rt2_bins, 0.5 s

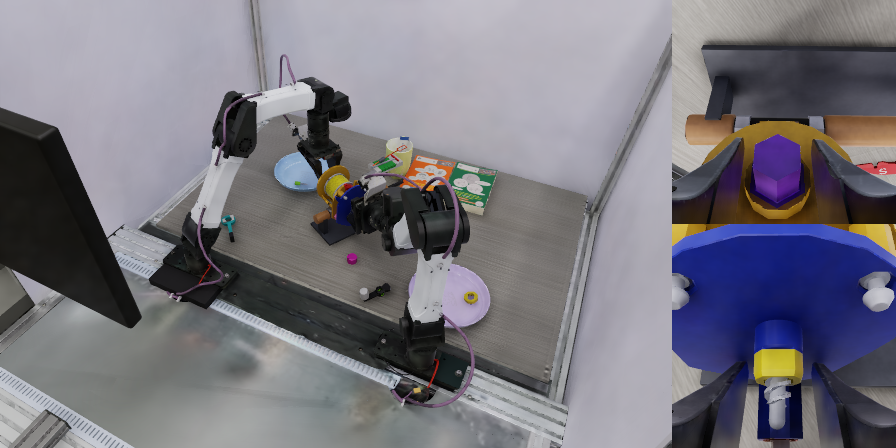R 286 -10 103, 47 85 -25, 88 -48 0, 37. L 363 120 133, 0 0 -100, 87 -49 0, 36. Camera -623 -412 1006, 65 33 -69, 45 -89 0

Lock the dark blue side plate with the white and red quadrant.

0 110 87 136 114 151 107 145 119 138 153 122 129 117 151
